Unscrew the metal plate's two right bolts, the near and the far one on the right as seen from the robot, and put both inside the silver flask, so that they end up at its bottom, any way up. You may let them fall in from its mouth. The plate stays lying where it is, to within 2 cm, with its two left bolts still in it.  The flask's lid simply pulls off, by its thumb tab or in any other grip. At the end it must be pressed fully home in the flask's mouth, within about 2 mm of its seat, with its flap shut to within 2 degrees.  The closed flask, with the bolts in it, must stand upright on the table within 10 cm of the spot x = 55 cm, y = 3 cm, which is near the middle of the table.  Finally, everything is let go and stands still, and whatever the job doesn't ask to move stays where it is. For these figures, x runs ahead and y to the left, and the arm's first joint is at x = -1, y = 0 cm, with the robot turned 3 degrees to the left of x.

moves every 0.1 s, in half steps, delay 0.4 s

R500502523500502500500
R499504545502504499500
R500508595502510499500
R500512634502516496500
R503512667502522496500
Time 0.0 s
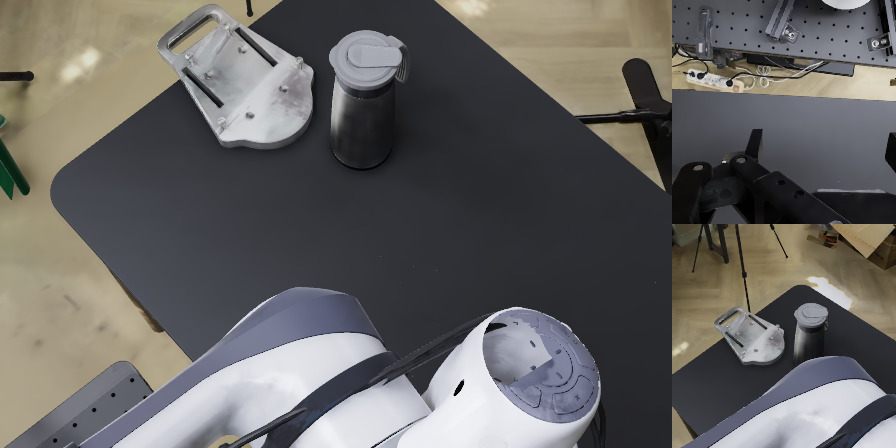C567 R514693264483597481429501571088e425607214

R506514684502526496500
R509514692502530496500
R511514696502532496500
R512514697504536495462
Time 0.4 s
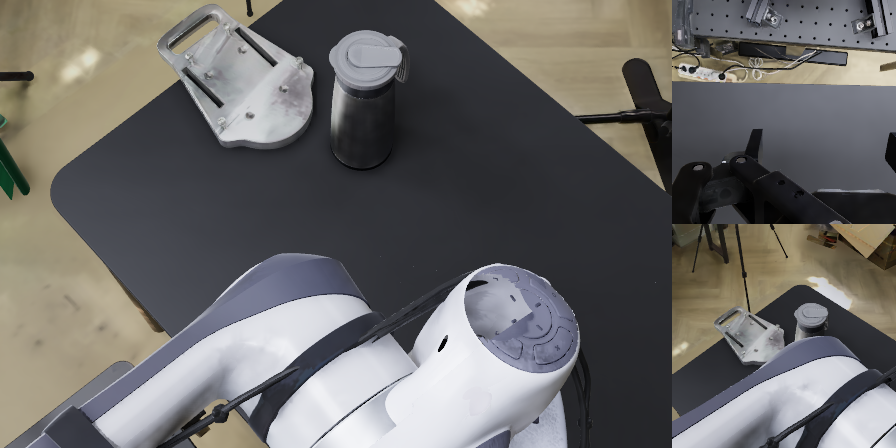C567 R512695276484597484433501574088e429605216

R512514697504538495462
R510514698504538495465
R508514699504540495475
R508516702504540495485
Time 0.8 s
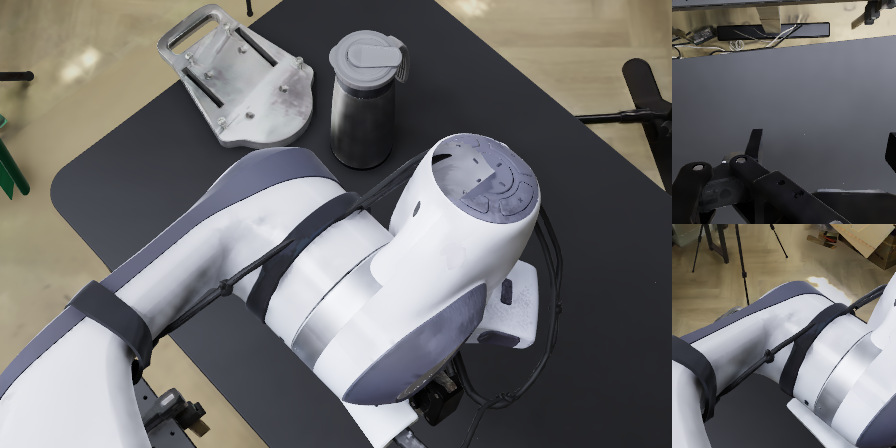C567 R512698302486598489443501582087e439601227

R509516704504542495494
R509516704503540494500
R513516704502540492500
R515518702501538490500
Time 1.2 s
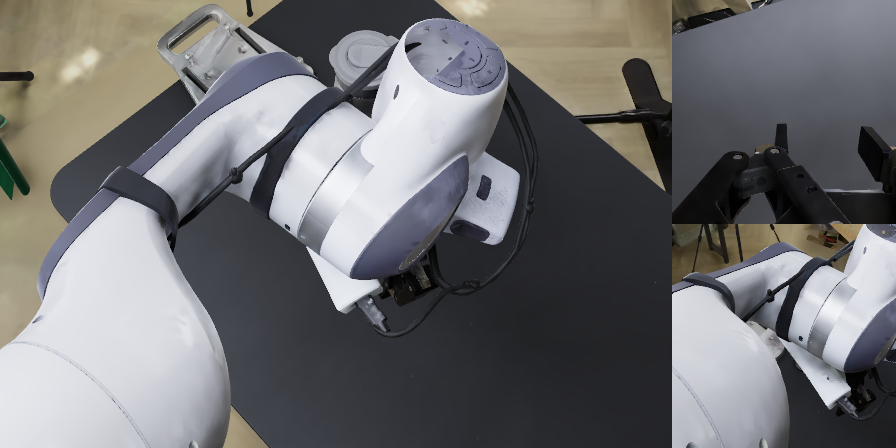C567 R512700329489599494459501591053e451600240

R516518704499536491500
R515520707500534493500
R515520707500534493500
R515530702499530494500
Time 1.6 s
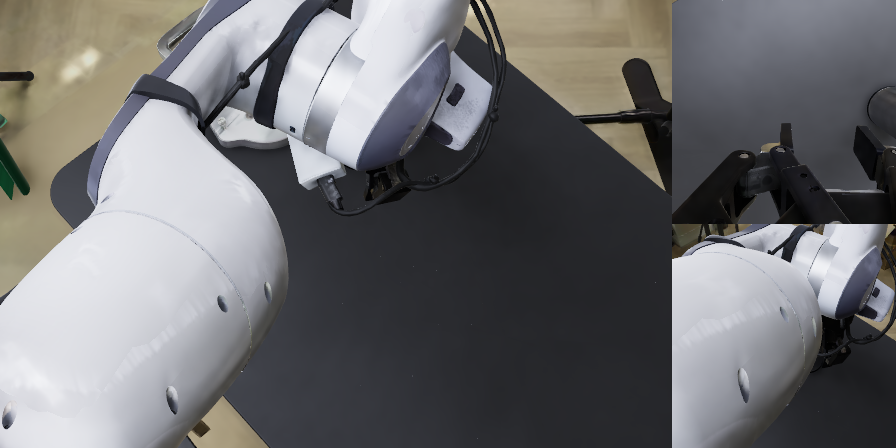C567 R511703357492600498478500598050e462603255

R515538695497528495500
R518558664495522496500
R519574635495518496500
R521574587496512498500
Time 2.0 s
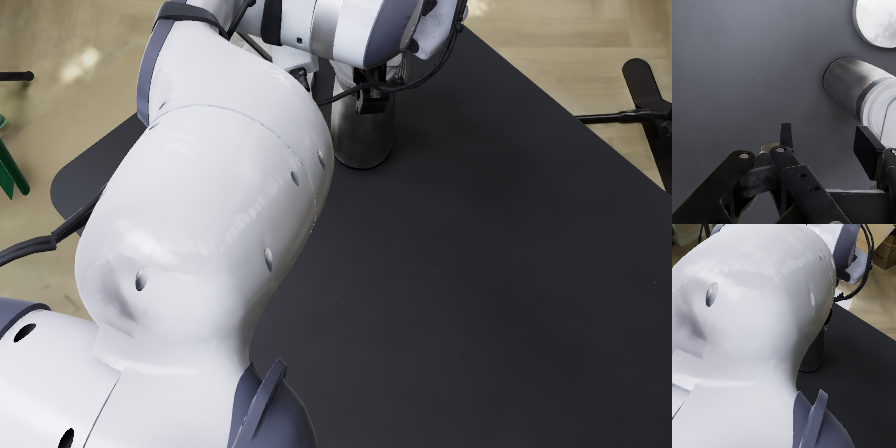C567 R511706385497600502494498600050e473613273

R522562552496508498500
R520532526496506498500
R517504513
R512488509
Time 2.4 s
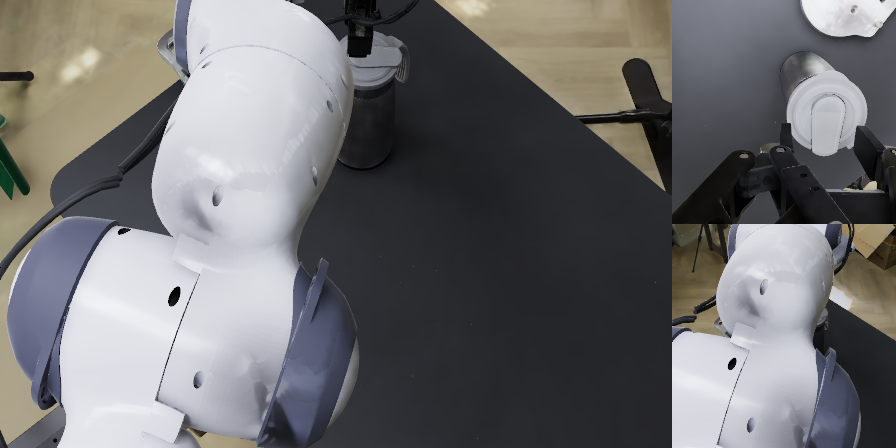C567 R510715407499600501504499600050e478628290

R509484507
R506488503
R507492500
R505494501
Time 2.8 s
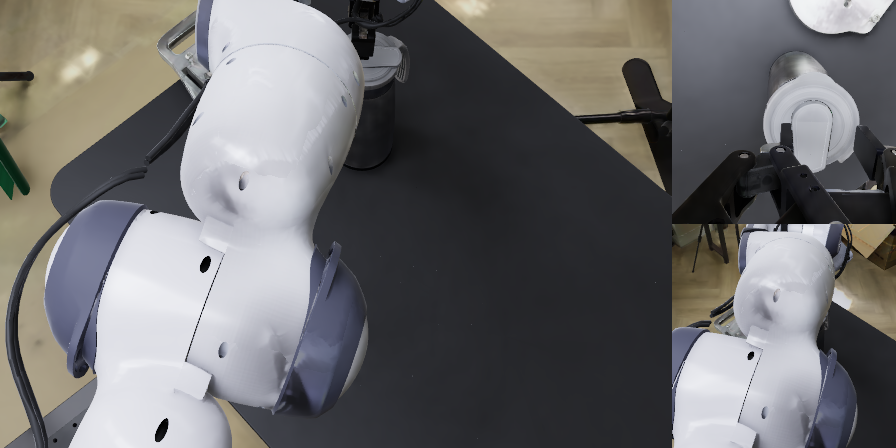C567 R512722411498600501506499600050e480636296

R505498501
hold
hold
hold
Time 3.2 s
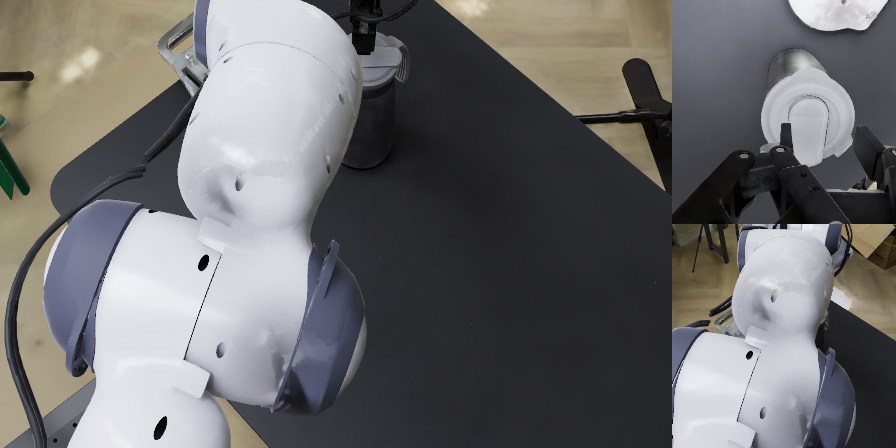C567 R512721411499600500506500600050e480636296

hold
hold
hold
R499518494500498500500
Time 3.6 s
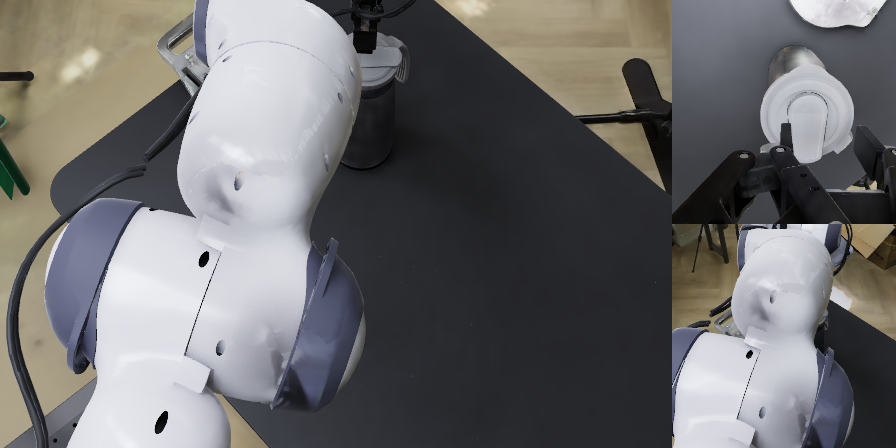C567 R513721412500600500507500600050e479637297

R498536489500496500500
R498550489
R499558491
R501550495
R501542497
R501524497504496500500
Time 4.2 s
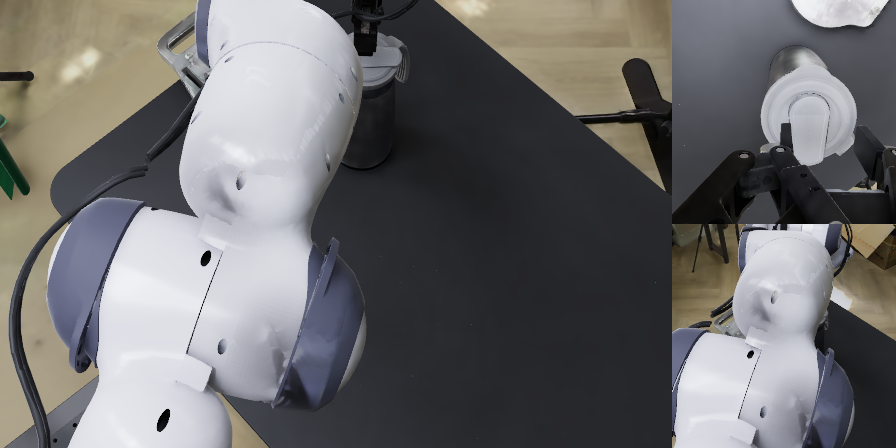C567 R513723411500600499507501600050e480638297

R501514497504496500500
R501506497504496500500
R501504497504496500500
R501504497504496500500
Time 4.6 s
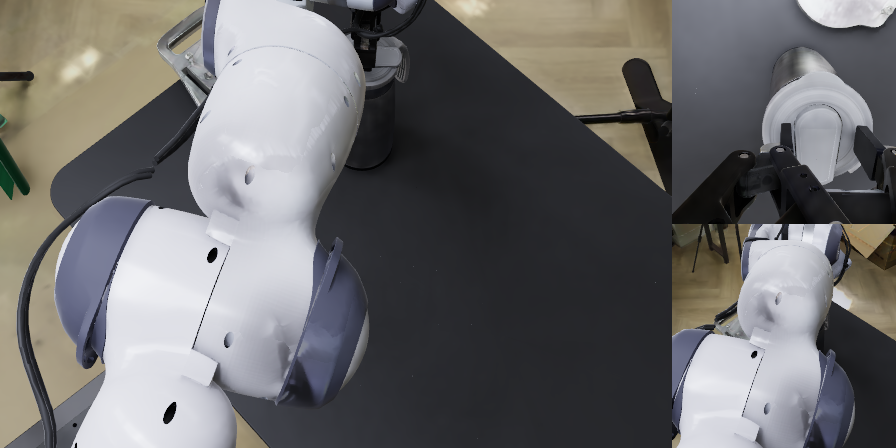C567 R513730411500600498507502600050e480639298

R501504497504496500500
R500502496
R499502491
R498502489
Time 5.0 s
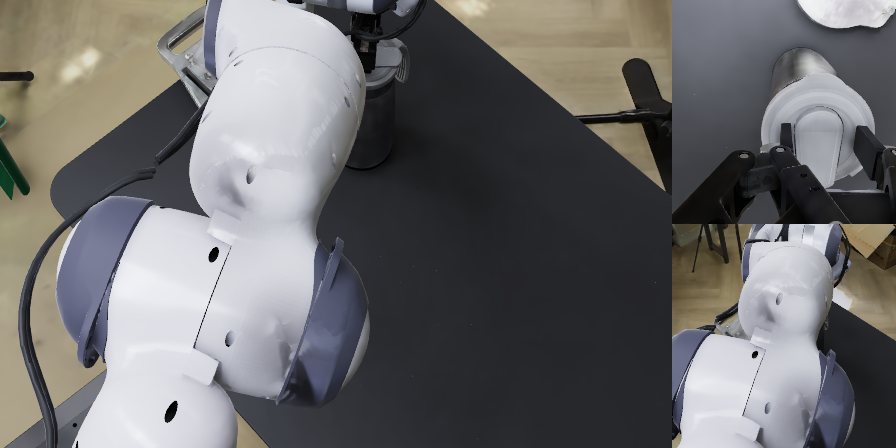C567 R513730411500600498506502600050e480639298

R498502489
R499502491
R499502494
R496502498
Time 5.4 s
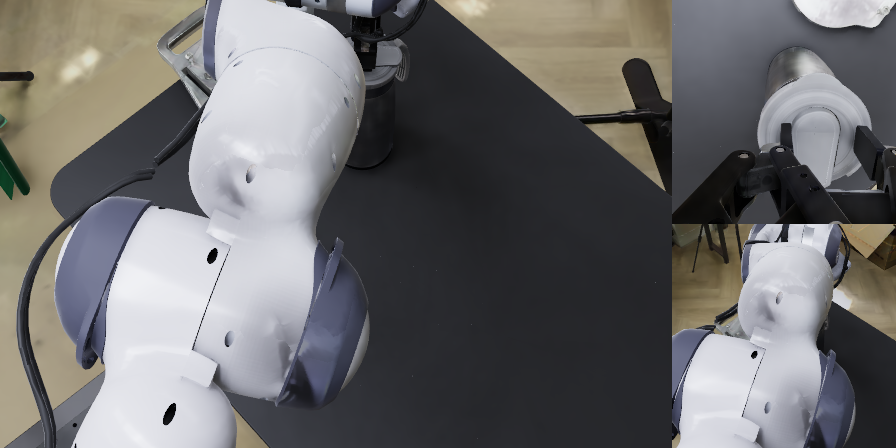C567 R513730411500600500505500600050e480639298

R497502499
R496502500
R497502502499500503460
R497500502499500503460
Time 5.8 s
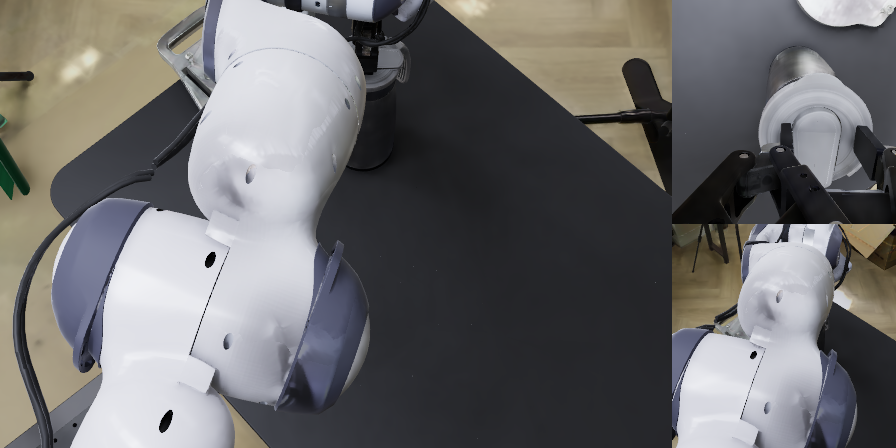C567 R513730410500600500505500600050e480638297

R497500502498500501460
R497504502498500501463
R496504500498500501466
R496504500498500501466
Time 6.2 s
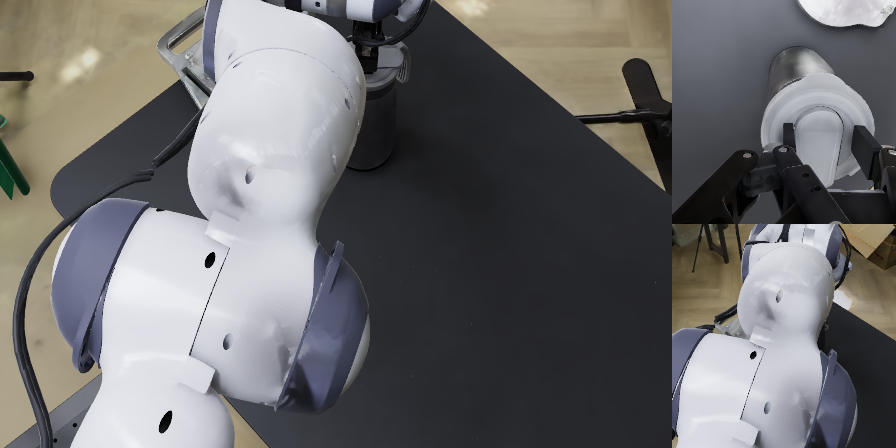C567 R513730410500600500505500600042e480637297

R496504500498500501467
R496504500
R497504502
R497504502
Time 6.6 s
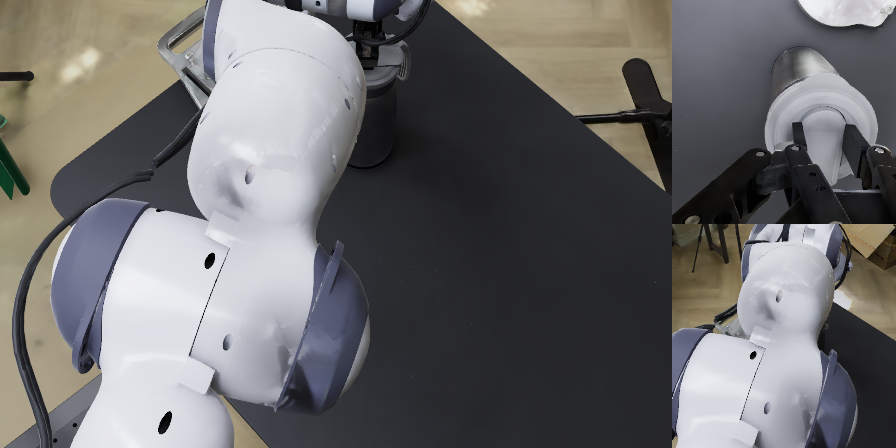C567 R513730410500600500504500600034e480637297

R497504502
R497504502
R497504502
R497504502
R497504502
R497498502
R497494502
R498488501
R499484503
R499476503
R500470504
R501450506
R502430508
R504420511
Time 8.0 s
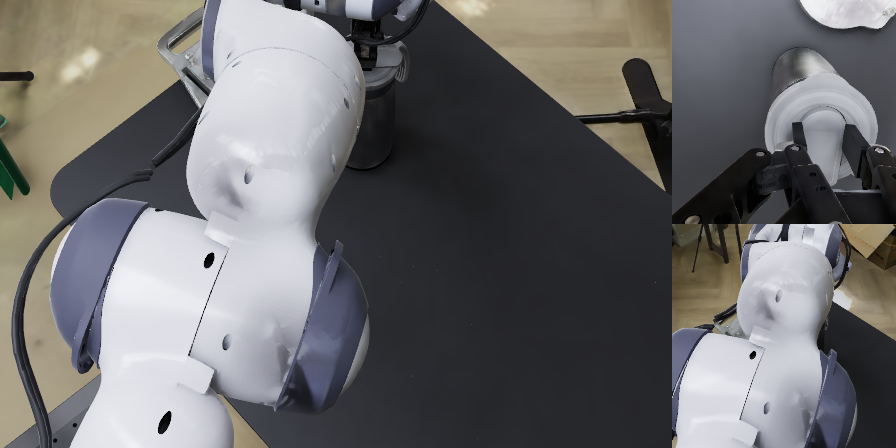C567 R513730410500600499504501600034e480637297

R504412514
R505426513506500499490
R504444511
R503460510
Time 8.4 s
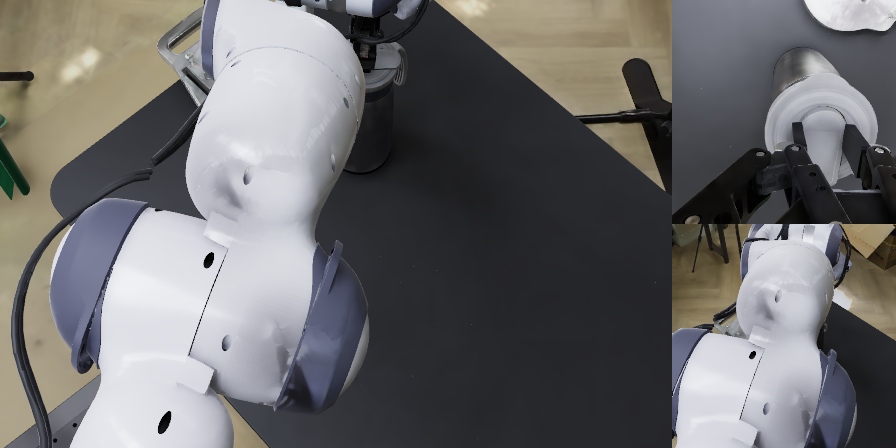C567 R512728409499600497505503600034e480637297

R505468509
R505468509
R505468509
R505470509
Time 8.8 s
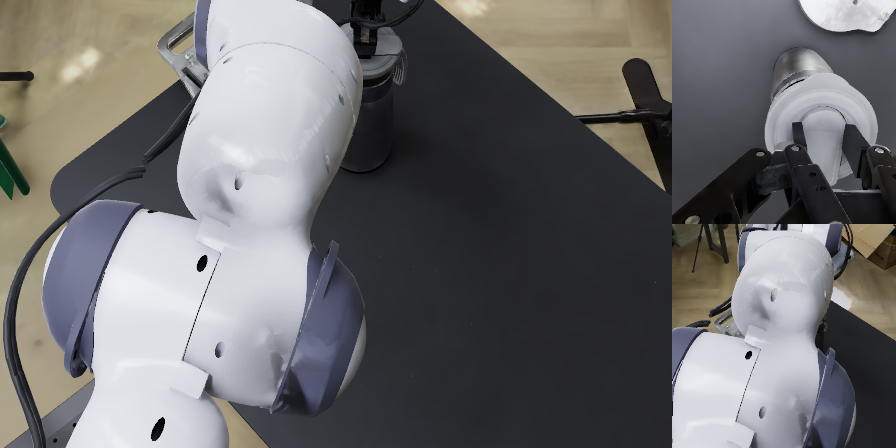C567 R512722409499600498505502600034e479636296

R503478505
R501488502
hold
hold
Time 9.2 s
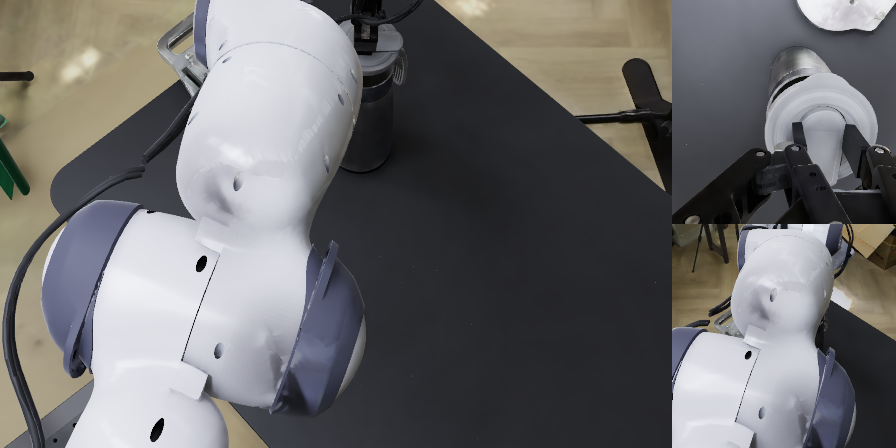C567 R512720410499600499505501600034e479635296

R500506500
R500504500
R500504500
R500504500
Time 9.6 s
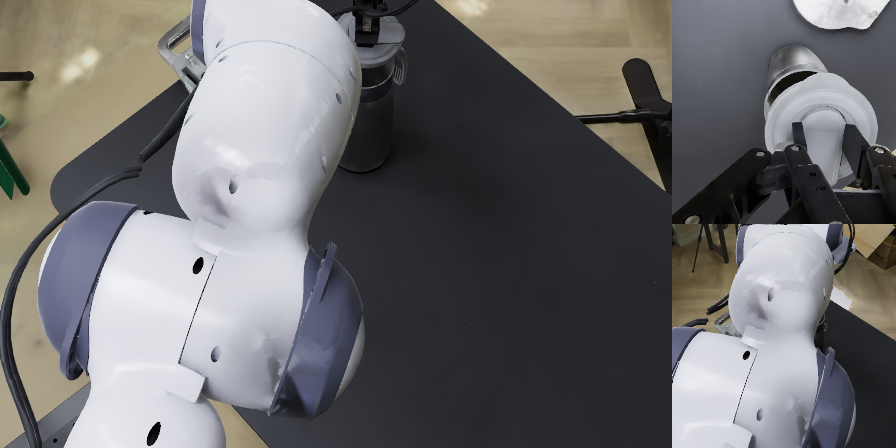C567 R513718410499600500505500600034e479634295

R500504500
R500504500
R500504500
R500504500
R498504480
R494502459
R489498414
R484490375
R478492337
R473496309
R469530305
R469560309
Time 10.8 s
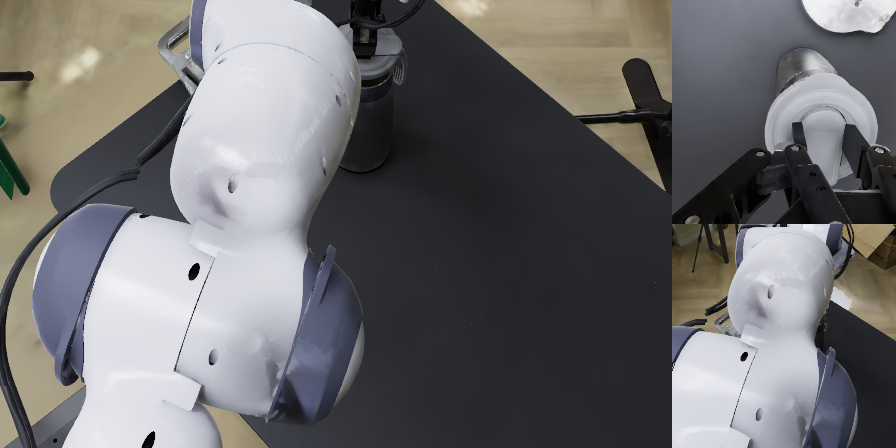C567 R512720406498600499504501600034e479631292

R470602339
R476630368
R482650406
R491660433
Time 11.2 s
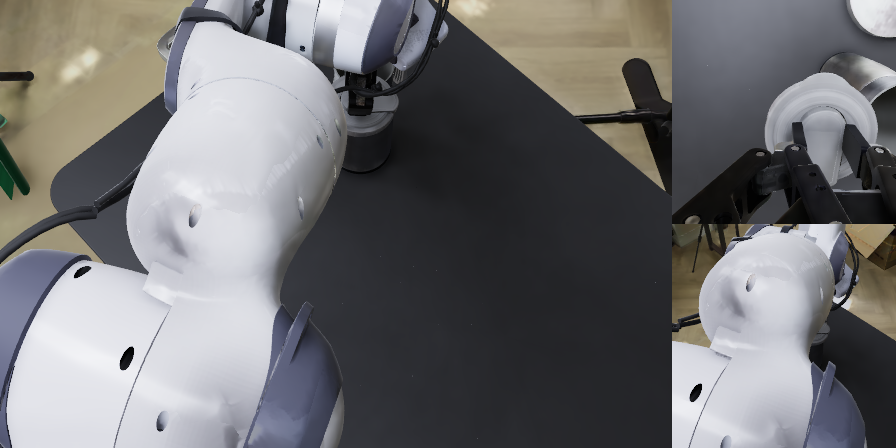C567 R509722385498600498504502600034e475617279

R500664456504500495490
R504670472504500495490
R505666485504500495490
R503660494504500495490
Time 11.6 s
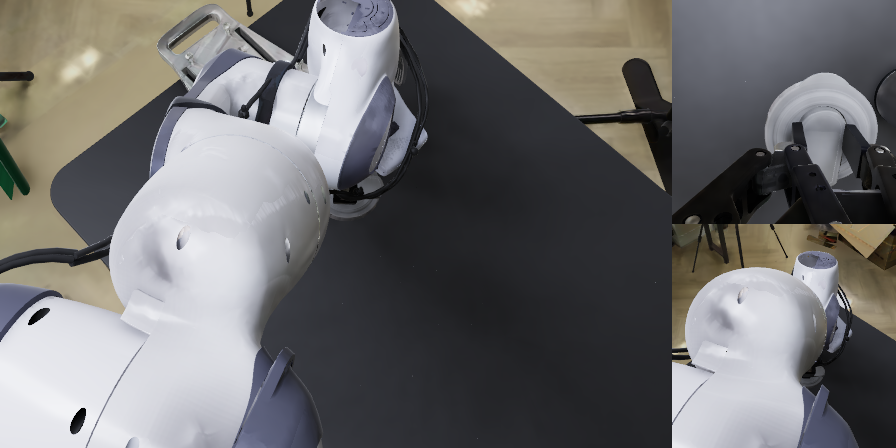C567 R505742366498600498505502600034e473613273

R504632502504502495490
R505606509504502495490
R508572518503502494490
R511546523503502494490
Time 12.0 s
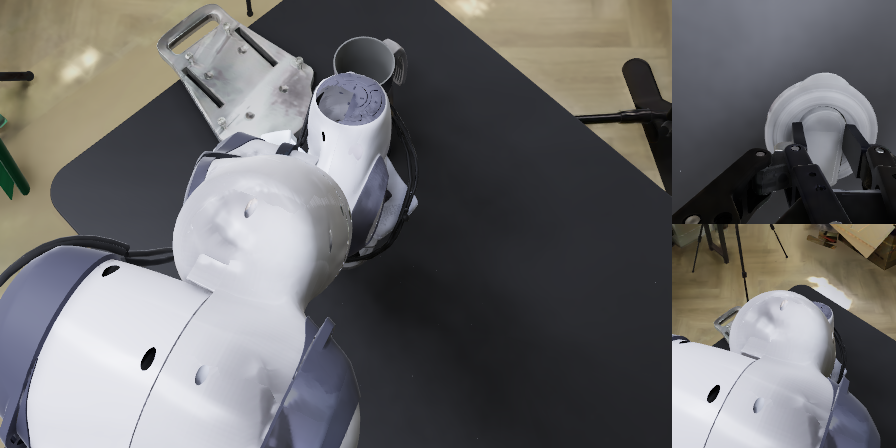C567 R505766360497600498504502600034e479620281

R511524523503502494490
R510510522504502495490
R511506519504502495490
R510506517504502495490
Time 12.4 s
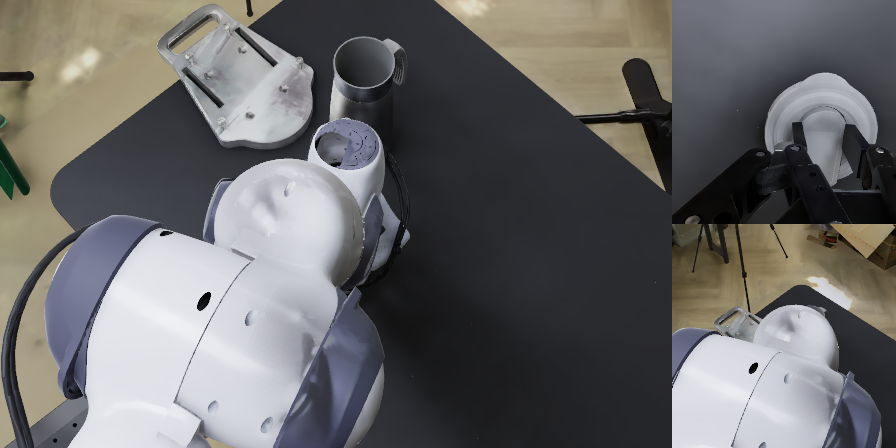C567 R504783358497600498504502600034e482629288

R510506517504502495490
R509506516504502495490
R508506514
R505504509
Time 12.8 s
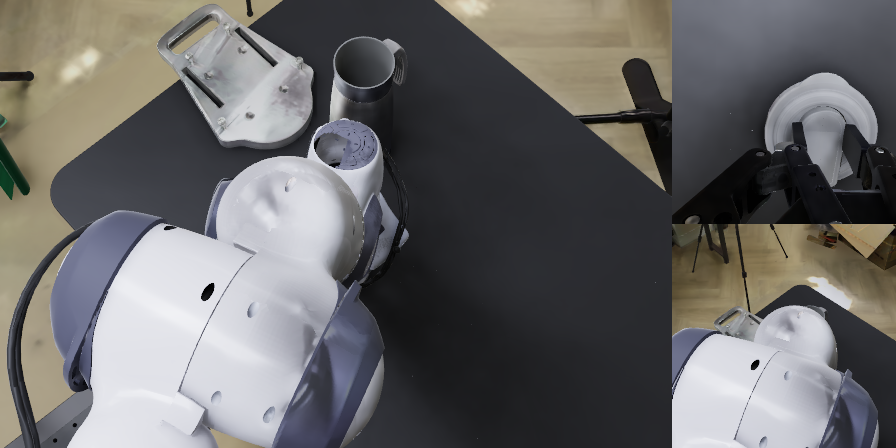C567 R504784358498600498504502600034e483630290

R504504507
R504504507
R503504505
R503504505
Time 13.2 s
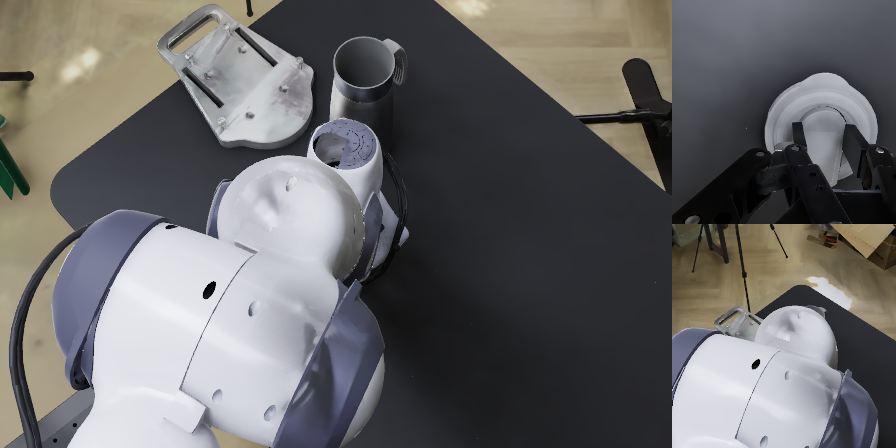C567 R504784360499600499505501600034e483631290

R503504505
R503504505
R503504505
R502504503
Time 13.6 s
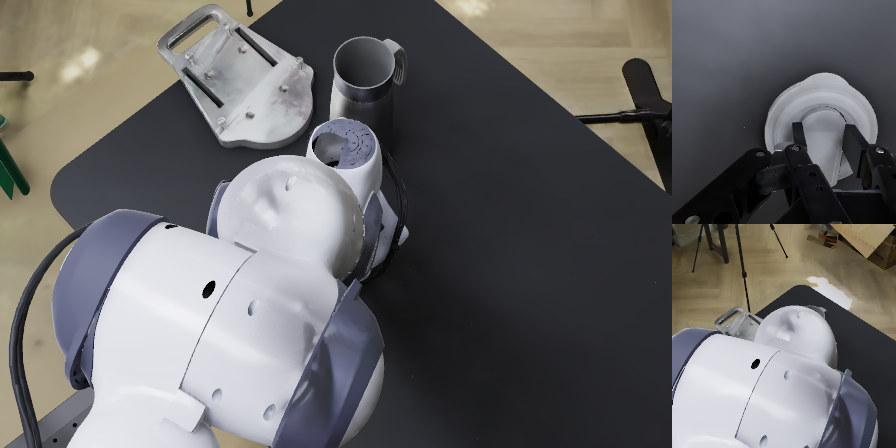C567 R505784360499600499505501600034e483631290

R502504503
R502504503
R502504503
R502504503
R502504503
R502504503
R502498503500500500517
R502492503500500500517
R502492503500500500517
R499492498500498500509
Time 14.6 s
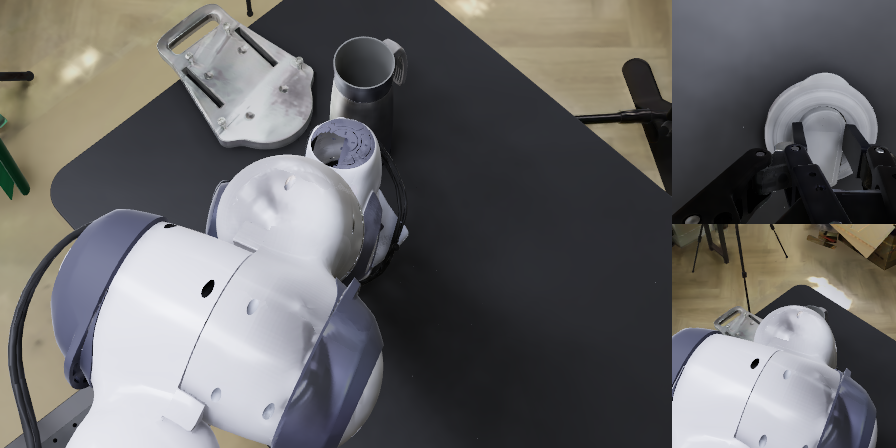C567 R505784360500600499505501600034e482631290

R497492495
R495490491
R495490491
R495490491
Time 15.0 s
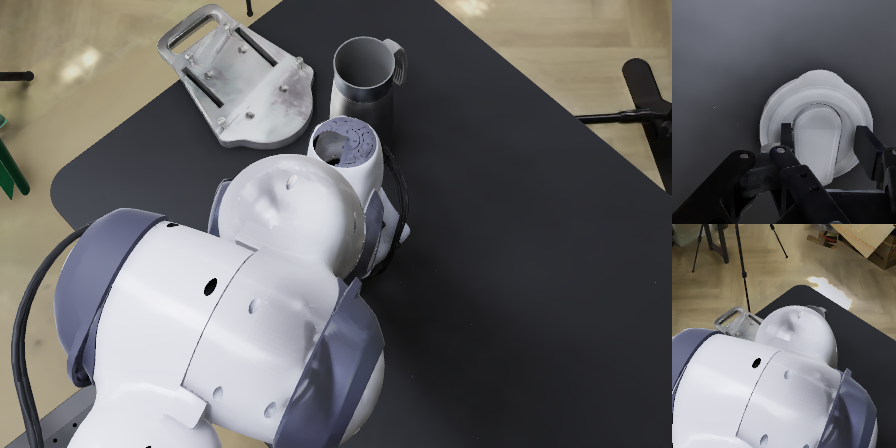C567 R506784361500600500505500600050e483631291

R495490491
R495490491
R495490491
R495490491
R497490490
R496490489
R496492489
R498494492
R498498497
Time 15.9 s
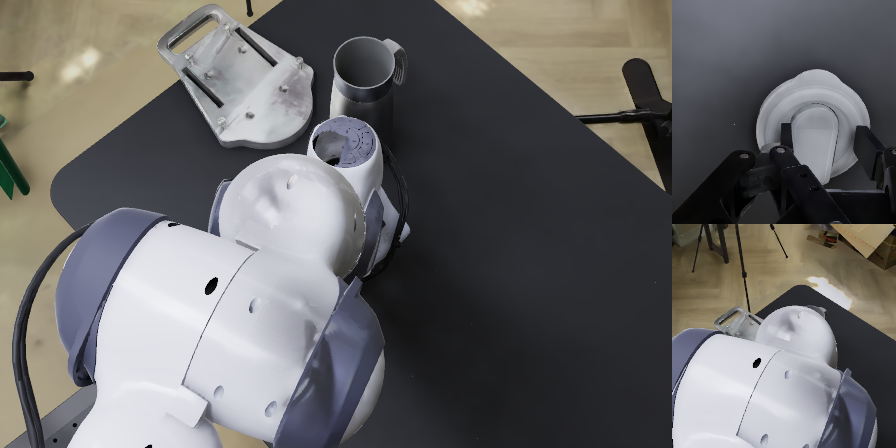C567 R506784362500600501505499600050e483631291

hold
hold
hold
hold
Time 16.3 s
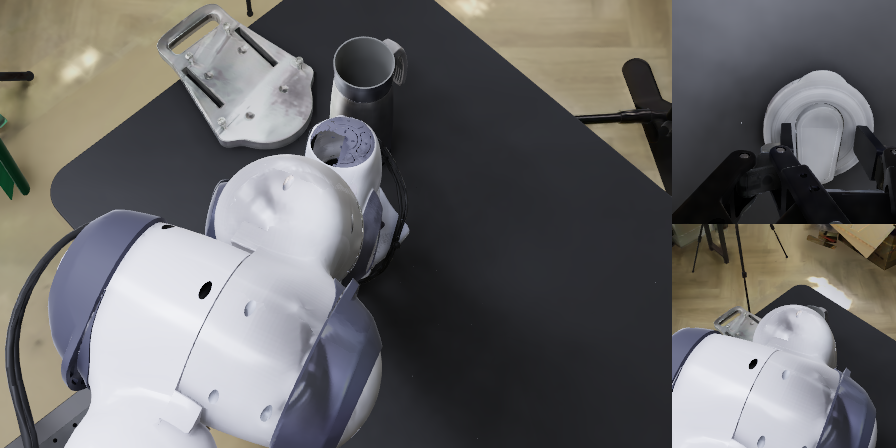C567 R505783360500600500504500600050e482630290

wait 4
R501486502
R501468502
R497432506500502500500
R494400510500504500500
R470378536500506500500
R448368558500510500500
R420394589500514500480
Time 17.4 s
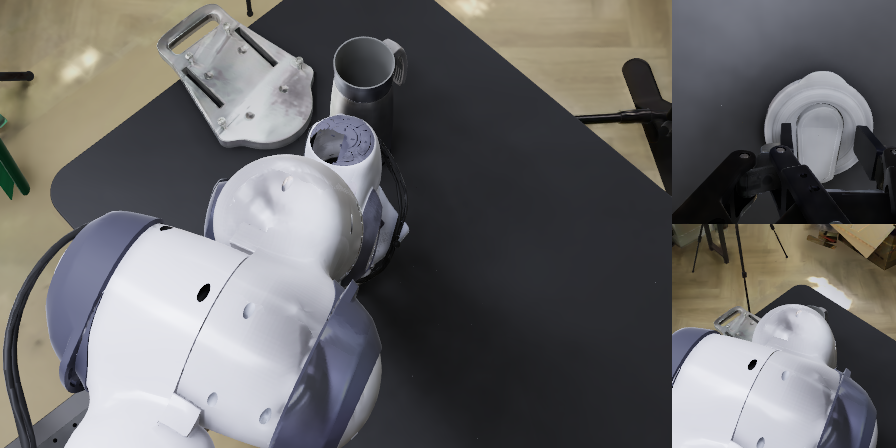C567 R505782361500600500504500600050e482629289

R403424615500518500480
R392462636500520500484
R391490646500522500493
R396510654500522500500
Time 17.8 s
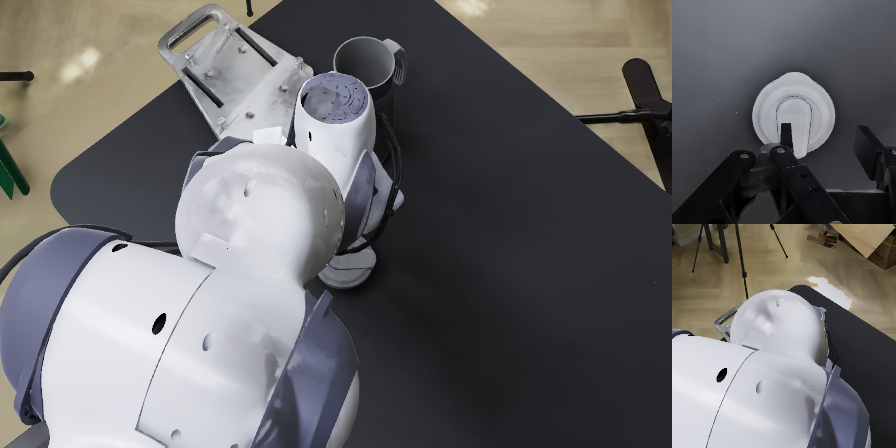C567 R501766366500600500506500600048e477622285

R399522659500524500500
R405538663500522500500
R408548663499522498500
R428570642499518498500
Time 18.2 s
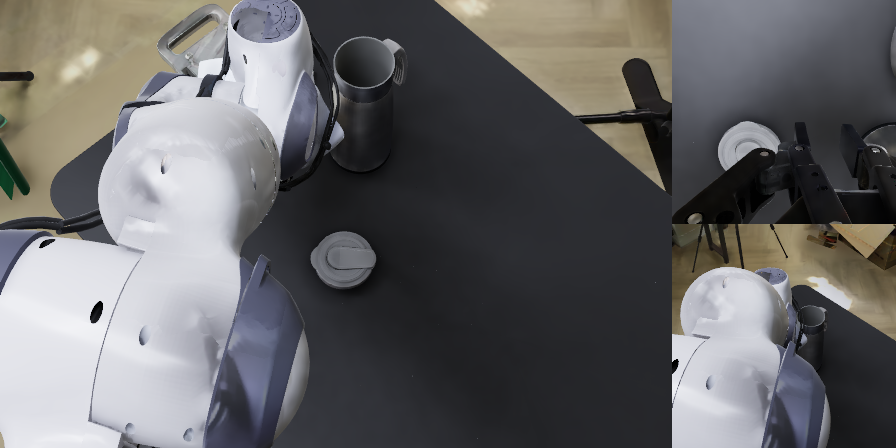C567 R484756383500600500513500599030e469622288

R446590620499516498500
R473592583499512498500
R494586557501510497500
R506560538501508497500
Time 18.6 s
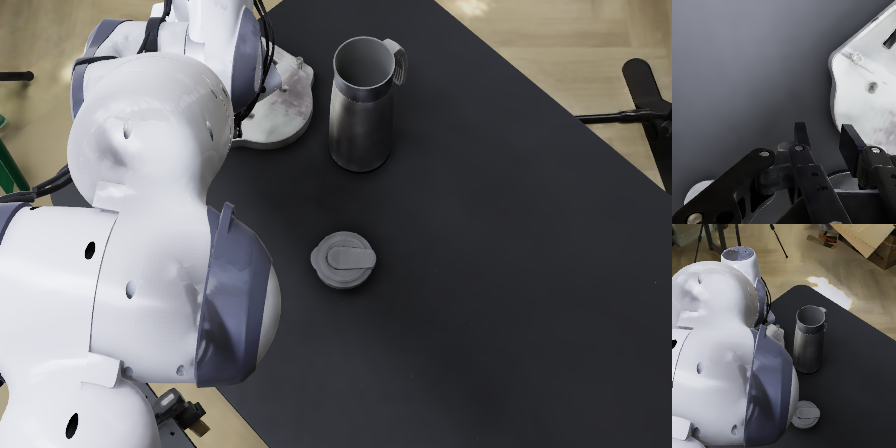C567 R467757402499600500520500598030e464633298

R508534530502506496500
R506516526502506496500
R503508524502504496500
R502508520502504496500
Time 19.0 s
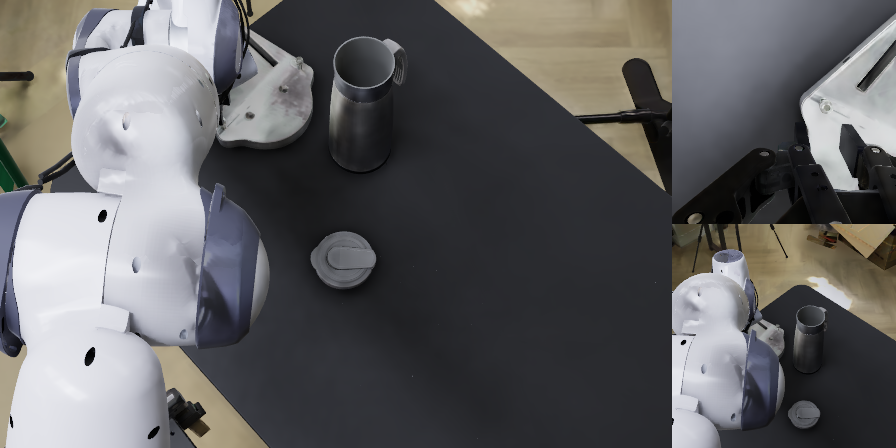C567 R461769411498600499524501597030e462645307

R500510516
R501512513
R501510509
R501506506
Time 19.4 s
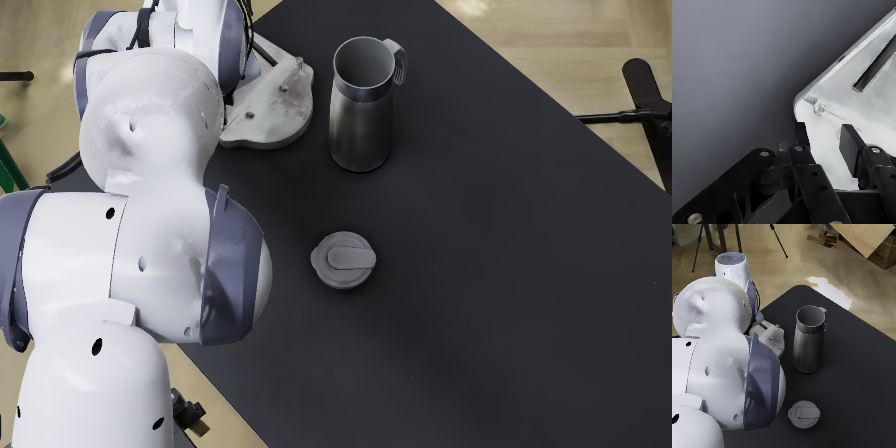C567 R462770413498600500524501597030e462648308

hold
hold
R501496497
R500498496
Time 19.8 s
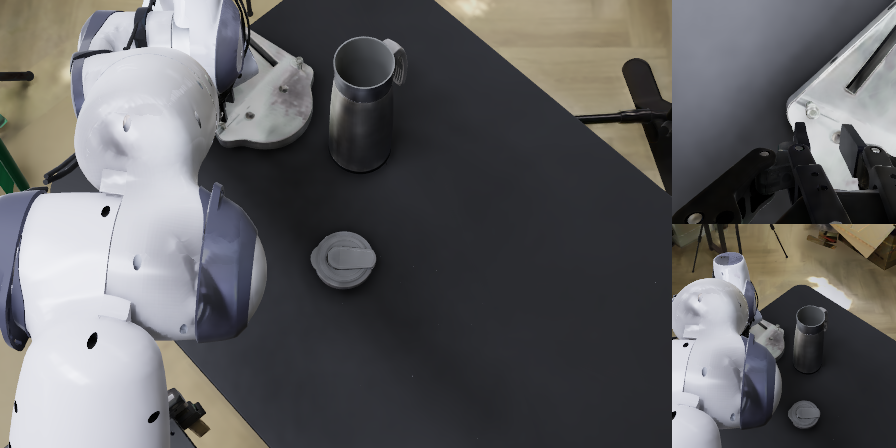C567 R462772415500600500525500597030e461650309

R498498497
R500498496
R498498497
R498498497
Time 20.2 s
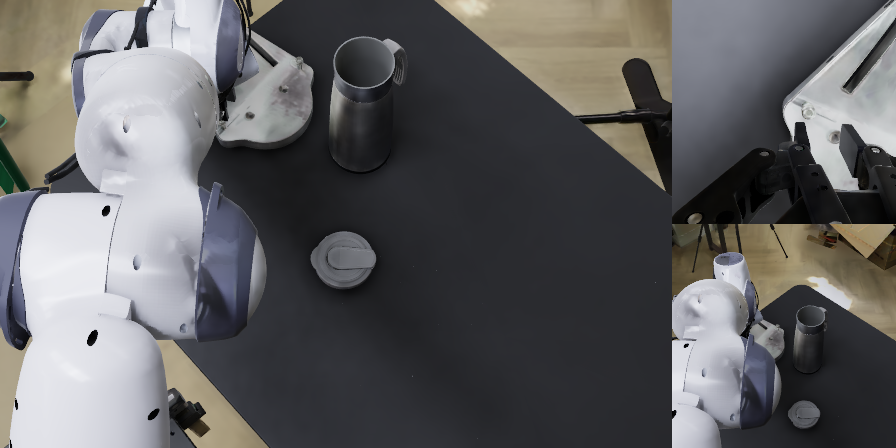C567 R462772415500600500526500597030e460651309

R498498497
R498498497
R492514495
R485528495
R485540495
R488548495
R493546500
R499542505
R502530511
R502518515
R503510517
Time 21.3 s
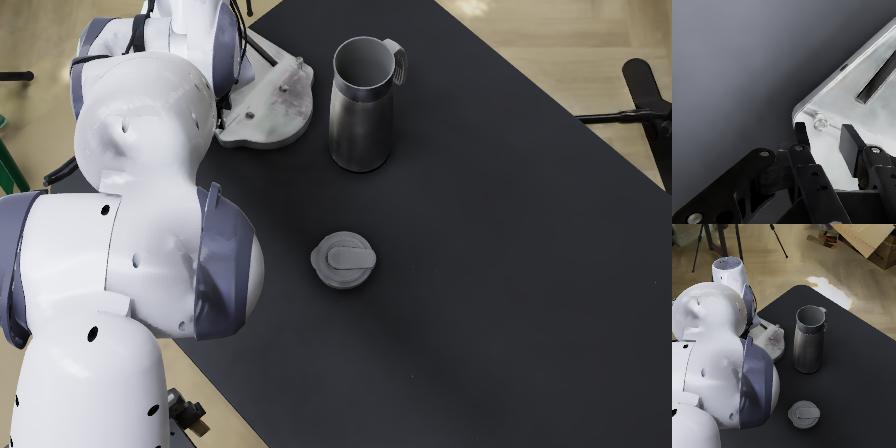C567 R460776414500600498525502597030e460653310

R503506517
R503506517
R503508517
R503508512
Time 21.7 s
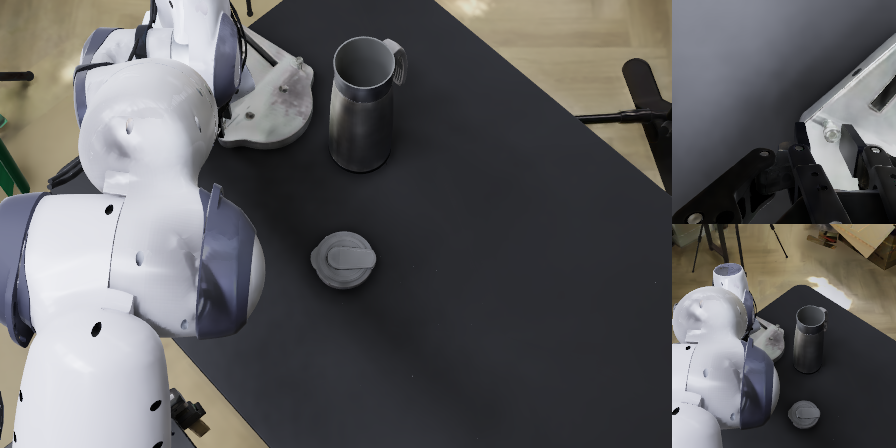C567 R460779412499600497525503597030e460654311

R501508509
R501506506
R500502504
hold
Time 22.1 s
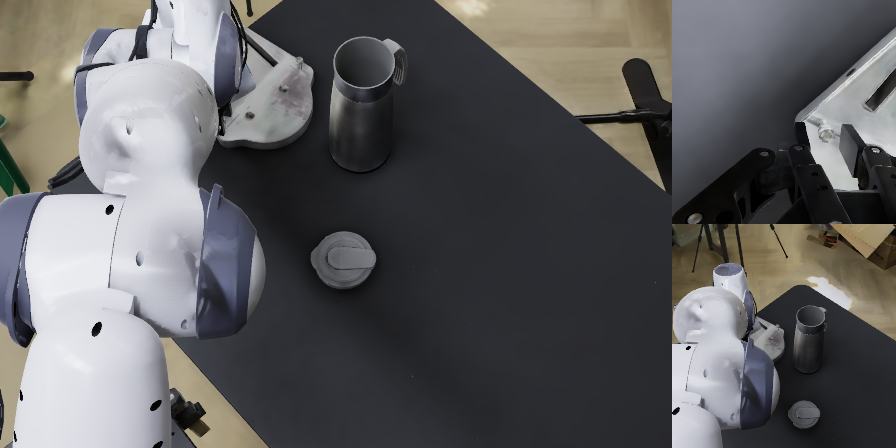C567 R460779414499600499526501597030e460655311

hold
hold
hold
hold
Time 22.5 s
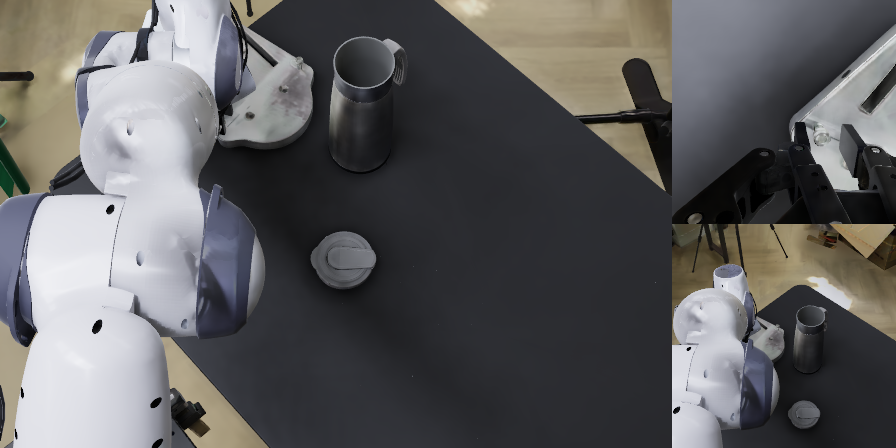C567 R460781415500600500526500597030e460656311

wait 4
R501500497497500499470
R501498497497500499470
R501498497497500499474
R501498497497500499483
R501498497500500500488
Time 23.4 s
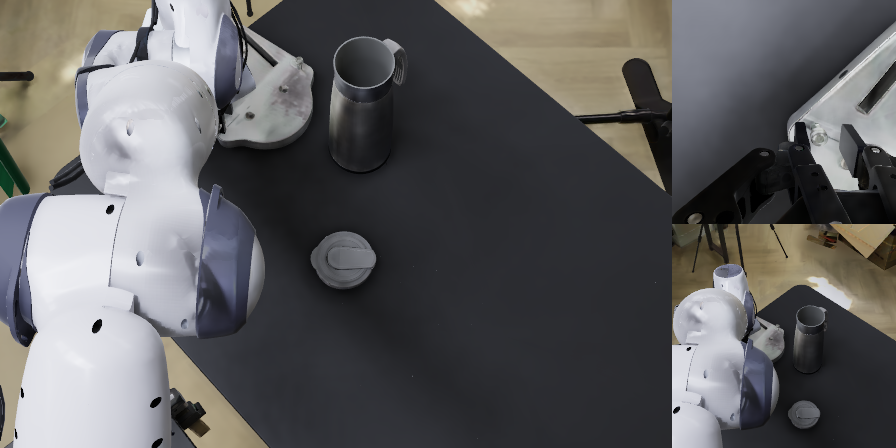C567 R460780415500600500526500597028e460656311

R501498497500500500488
R501498497500482500488
R501498497500462500490
R501498497500434500490
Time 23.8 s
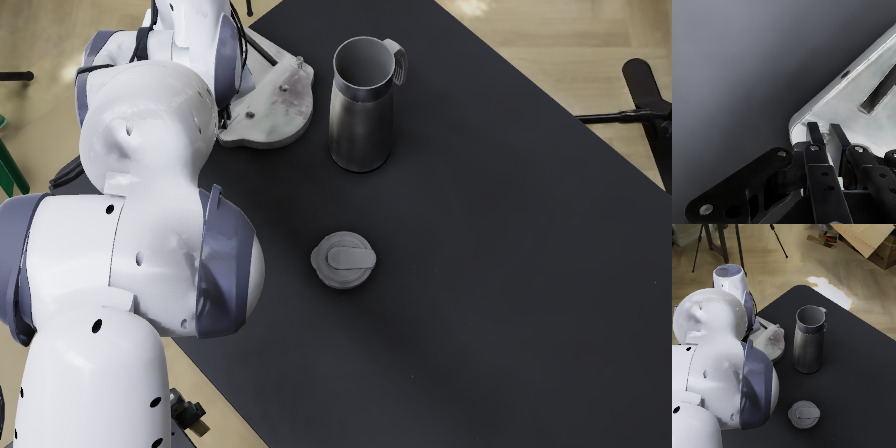C567 R460780415500600500526500597012e460656311

R499498498498414501490
R501498497499396503490
R501498497499386503490
R500498500499380505490
R500498500500376504490
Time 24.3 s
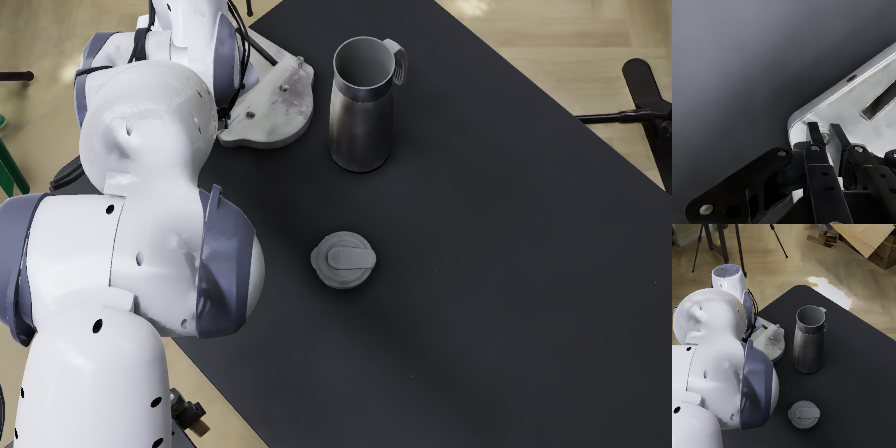C567 R460780415501600500507500600012e460656311

R500496500500380504490
R498496501499384503490
R498496501499400503490
R497498502499414503490
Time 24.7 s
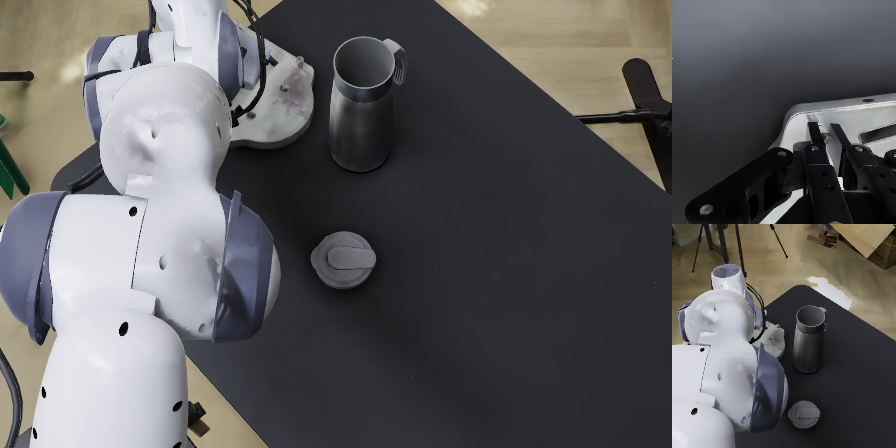C567 R460780415501600500454501589012e463656311

R497496502500442504490
R497492502500464504490
R497482502502480503490
R497472502502488503490
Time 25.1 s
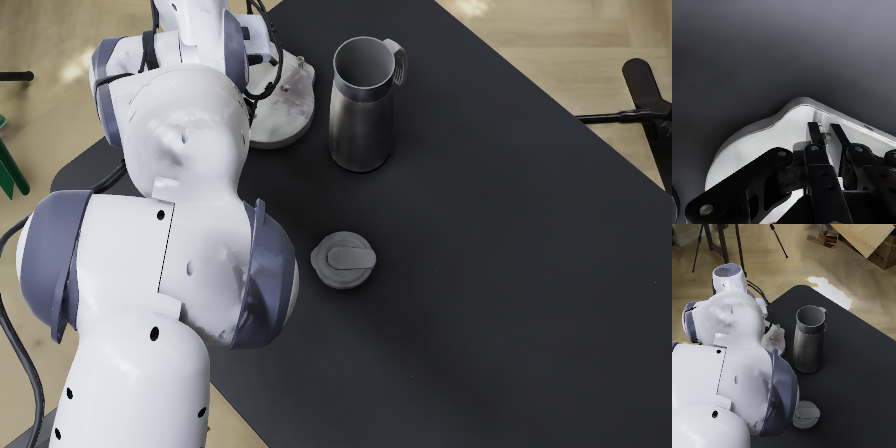C567 R460780414502600499415502553012e467657310

R497464502501490502490
R497454502501492502490
R497458502501492502490
R496466498501492502490
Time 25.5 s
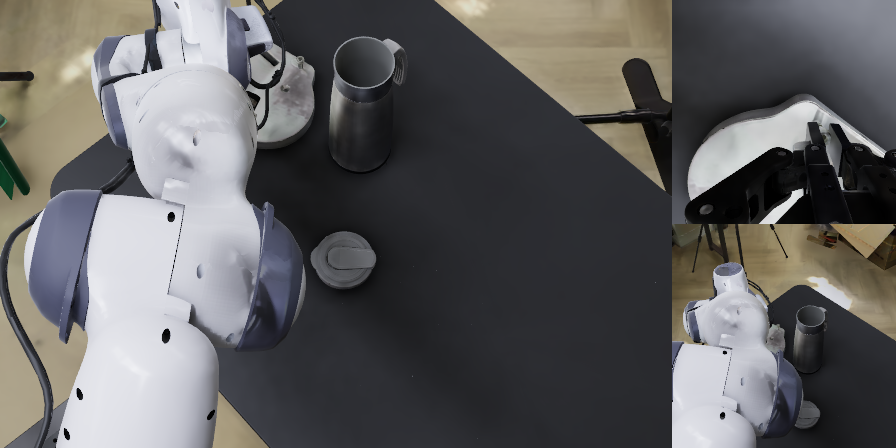C567 R460780414501600499407501538012e468657310

R495478496501492502490
R494484494502492503490
R493486492500492504490
R493486492500492504490
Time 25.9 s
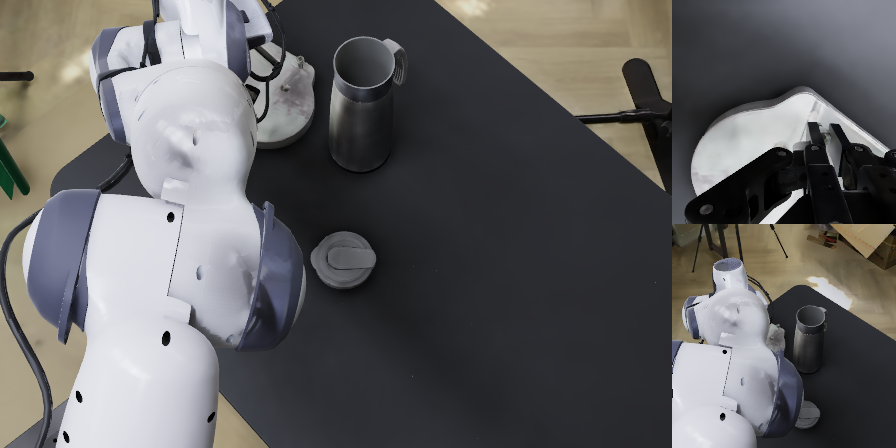C567 R461776415501600499407501537012e469656310

R495488491501494502490
R497492490
R498494489
R499498494
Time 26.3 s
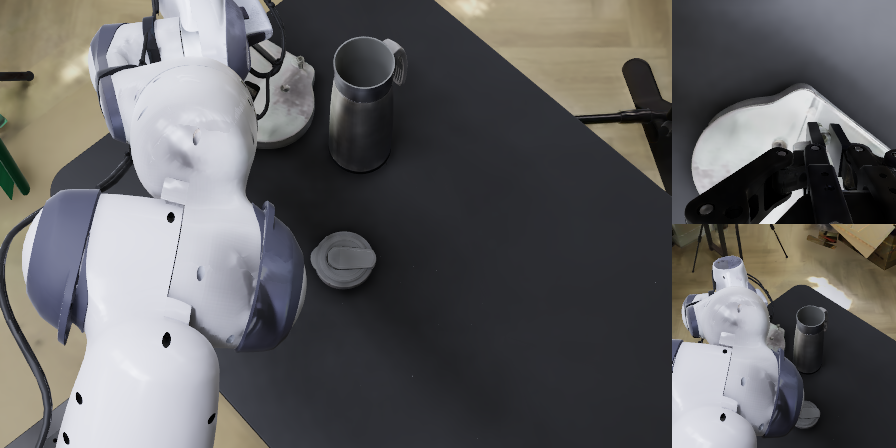C567 R460775416501600499407501536012e469655310

hold
hold
hold
R500502504
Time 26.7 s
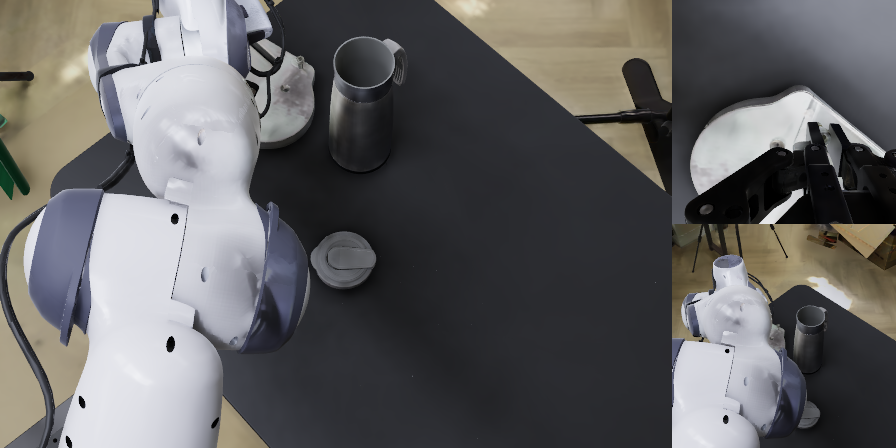C567 R460774415500600499406500534012e469654309

R500502504
R500502504
hold
hold
